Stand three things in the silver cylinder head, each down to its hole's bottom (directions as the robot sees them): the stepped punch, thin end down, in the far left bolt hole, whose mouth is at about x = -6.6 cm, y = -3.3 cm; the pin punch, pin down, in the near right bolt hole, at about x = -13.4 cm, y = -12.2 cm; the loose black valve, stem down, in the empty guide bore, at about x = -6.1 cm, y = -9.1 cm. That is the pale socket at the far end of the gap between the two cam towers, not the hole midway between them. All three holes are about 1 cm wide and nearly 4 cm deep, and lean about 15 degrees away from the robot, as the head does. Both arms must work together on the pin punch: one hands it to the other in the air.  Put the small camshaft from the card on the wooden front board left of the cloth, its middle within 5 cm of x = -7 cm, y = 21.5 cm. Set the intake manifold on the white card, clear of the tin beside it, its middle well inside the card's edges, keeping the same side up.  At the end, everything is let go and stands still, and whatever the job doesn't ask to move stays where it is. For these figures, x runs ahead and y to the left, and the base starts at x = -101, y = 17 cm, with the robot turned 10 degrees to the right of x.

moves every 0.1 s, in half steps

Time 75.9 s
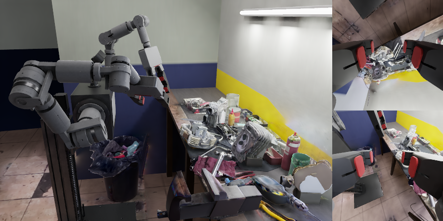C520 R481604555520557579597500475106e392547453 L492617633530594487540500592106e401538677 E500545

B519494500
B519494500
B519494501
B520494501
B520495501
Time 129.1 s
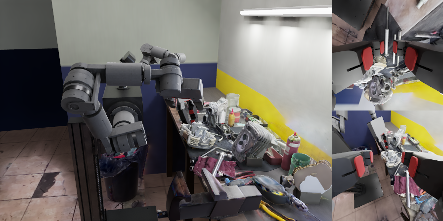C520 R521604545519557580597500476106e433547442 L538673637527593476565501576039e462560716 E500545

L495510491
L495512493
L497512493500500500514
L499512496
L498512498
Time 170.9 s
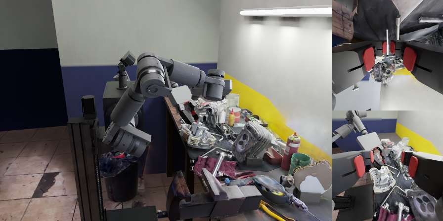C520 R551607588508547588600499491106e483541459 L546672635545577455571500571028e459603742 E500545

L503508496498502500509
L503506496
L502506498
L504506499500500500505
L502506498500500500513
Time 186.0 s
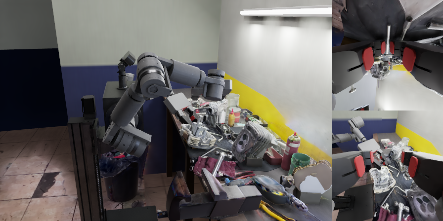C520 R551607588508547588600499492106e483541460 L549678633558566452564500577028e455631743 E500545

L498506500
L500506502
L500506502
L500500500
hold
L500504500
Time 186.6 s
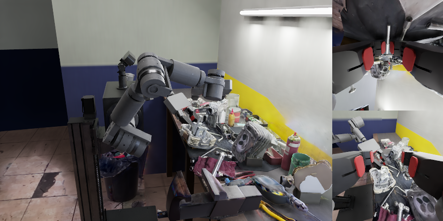C520 R551607588508547588600499492106e483541460 L549678633558566452564500577028e455632743 E500545

hold
L498502502
L497500504
hold
L500506498500500500473
L503510496500500500475
L503510496
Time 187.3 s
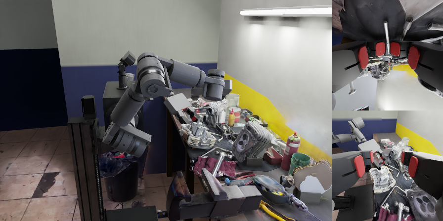C520 R551607588508547588600499492106e483541460 L549679633558566452564500577002e455632743 E500545

L502506498
hold
hold
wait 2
L500488500
L502474502
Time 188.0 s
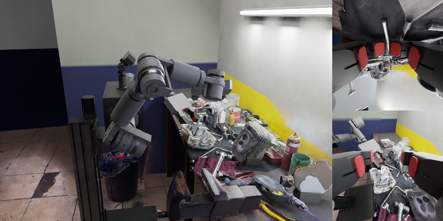C520 R551607588508547588600499492106e483541460 L549679634557567452564500577002e454633743 E500545

L503446505494504497499
L504424503489508492499
L500402498472516482499
L497386495459524474499
L494388497457526474499
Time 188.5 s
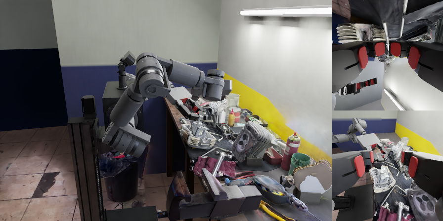C520 R551607587508547588600499491106e483542459 L550655632557545431576504565002e441638746 E500545

L495386493455526473499
R504490515512506518500 L494388485453526473499e481570477
R507480531525512536500 L495386481456528471499e519574464
R511472548537518552500 L495390479457526473499
R511464558545522563500 L493400479461524476499
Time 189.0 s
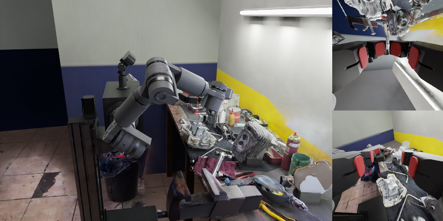C520 R552602596505529595594531485106e491545457 L549625629543499410590504543002e439656738 E500545

R510472542533518549500 L494428483472518482499
R510484526520512529500 L496450487482512487499
R504492513510504514500 L497474493491506495499
L498492498
hold
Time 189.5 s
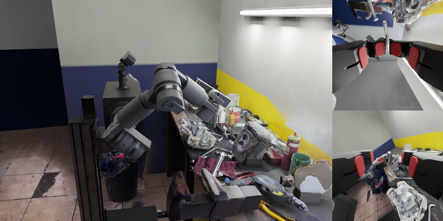C520 R553598601507517598584551485106e497549455 L548616626536485408593502536002e446662732 E500545

hold
hold
R502508514502502502500
R504516529
R506522541501502504500
R505526549
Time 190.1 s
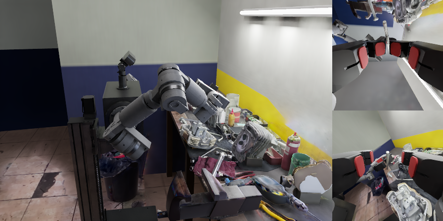C520 R554602608509516598583553484106e500550459 L548616626536485408593502536002e446662732 E500545

R503520547
R502512541500500502500
R504504529
R501504520
R500502510
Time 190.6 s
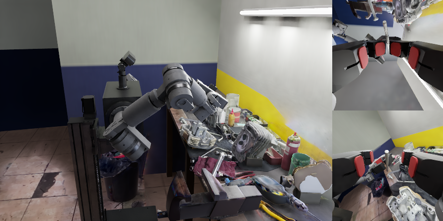C520 R555604616508516598582554484106e504551465 L548616626536485408593502536002e446662732 E500545

hold
hold
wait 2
R500500500500500500460
R500500502500500500460
R501502504500500500460
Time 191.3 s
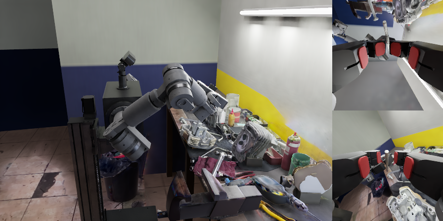C520 R555604616508516598582554484039e504551466 L548616626536485408593502536002e446662732 E500545

R501502504502500500460
R499502504500500500488
R499500506500500500494
hold
hold
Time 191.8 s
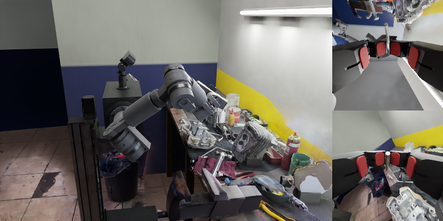C520 R555605618508516598582554484003e505552467 L548615626535485408594501535002e446662732 E500545

hold
hold
L500500500500500500540
L500500500500500500540
L500500500500500500540
L500500500500500500540
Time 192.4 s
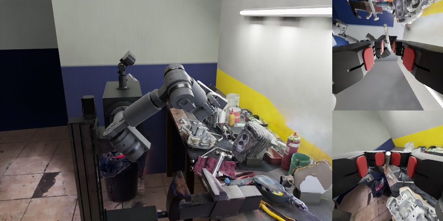C520 R555605618508516598582554484002e505552467 L548615626535485408594501535068e446662732 E500545

L500500500500500500540
L500500500500500500527
L500500500500500500514
hold
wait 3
L494502515
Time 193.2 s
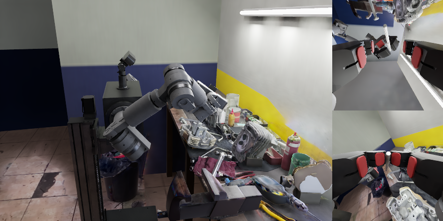C520 R555605618508516598582554484002e504551467 L548615627535485408593502536106e446662732 E500545

L488504528
L483508544
L480510554
R504504501488498498498 L477508557
R508508501476498496498 L475508557
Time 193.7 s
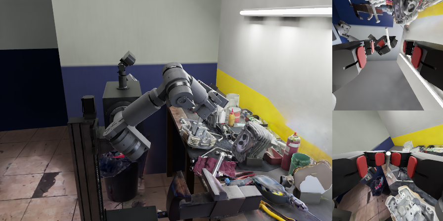C520 R556605617508522597583553481002e502550470 L543618640535485408593502536106e440661735 E500545

R510514503462496494498 L478510551
R509518505455494493498 L481508546
R508522503453494491498 L485506532
R508524503453492491498 L491504523e490486511
R507524505454494493498 L496502512e495488509
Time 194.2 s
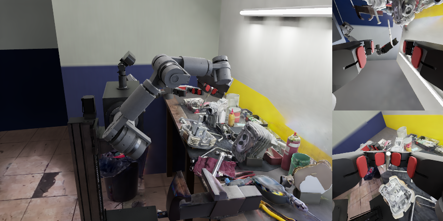C520 R560608618507557582587537466002e495549492 L539619649536485408593501536106e436659737 E500545

R506530503454494495498 L499498504
R500542502458494496498
R496562501460496496498
R488566500476496498498
R484562496490498501498
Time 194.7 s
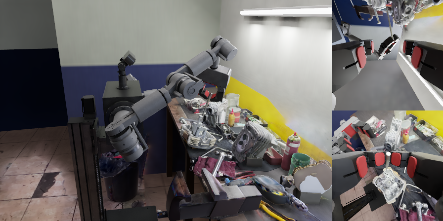C520 R559621619506579562589523462002e507567513 L539619650536485408593501536106e436658738 E500545

R490540499
R496520499e460452482
R498506500
hold
hold
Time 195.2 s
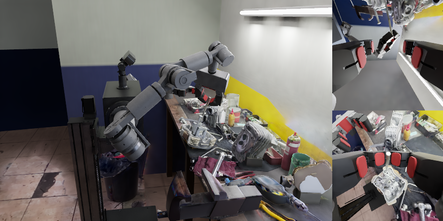C520 R558625619506579561589523461002e499558510 L539619650536485408593501536106e435658738 E500545

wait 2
R494508499501500496498
R490516499499500492498
R490520499498500490498
R486524498498498490498
R488524498499500494498
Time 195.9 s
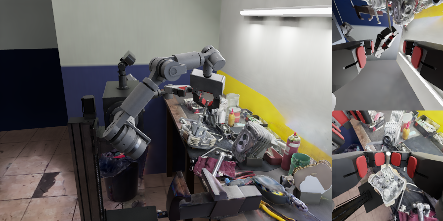C520 R556631617512579560591516461002e490551508 L539619650536485408593501536106e435658738 E500545

R494522499
R494520499e501490482
R494520501e505490481
R496524497
R494528499
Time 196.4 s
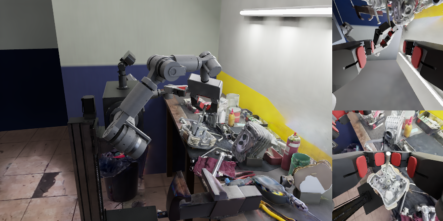C520 R554637618512579560591516461002e489549506 L539619650536485408593501536106e435658738 E500545

R492532499
R490534499
R492528499
R496520499
R498512500e510498485
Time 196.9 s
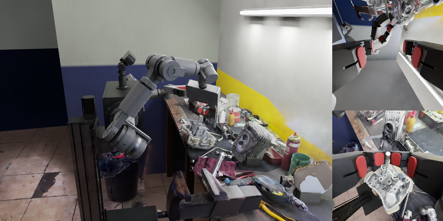C520 R552645617512579560591515461002e488548505 L539619650536485408593501536106e435658738 E500545

R498508502e513498484
R500504500
hold
hold
hold
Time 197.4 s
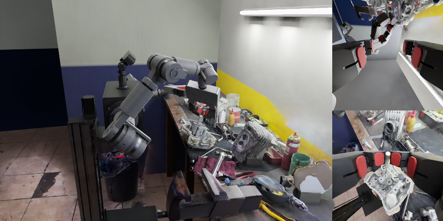C520 R551645618513579561591516461002e489547503 L539619650536485408593501536106e435658738 E500545

R499490494500500500540
R498482488500500500540
R494460471500500500540
R491440454500500500540
R491438452502500500540
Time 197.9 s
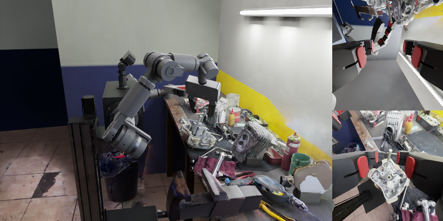C520 R550636611512578561591515462087e486544498 L539619650536485408593501536106e435658738 E500545

R490442456502500500527
R493458467500500500513
R493470477
R498484490
R498496498
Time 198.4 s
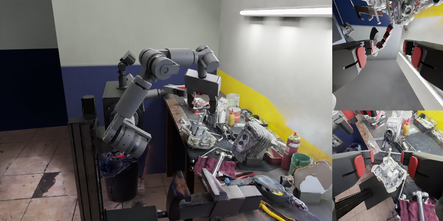C520 R548627604512578561591516462106e482541493 L539619650536485408593501536106e435658738 E500545

hold
hold
hold
hold
hold
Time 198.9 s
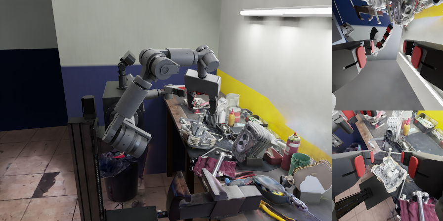C520 R548628604512578561591516462106e482541493 L539619650536485408593501536106e435658738 E500545

hold
hold
hold
hold
hold
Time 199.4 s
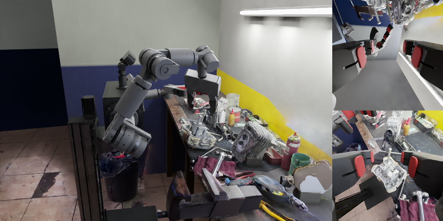C520 R548628604512578561591516462106e482541493 L539619650536485408593501536106e435658738 E500545

hold
hold
hold
hold
hold
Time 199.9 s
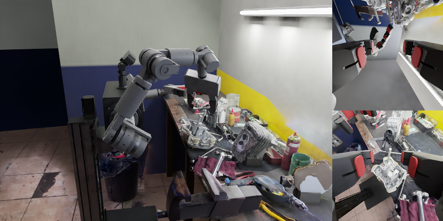C520 R548628604512578561591516462106e482541493 L539619650536485408593501536106e435658738 E500545

done
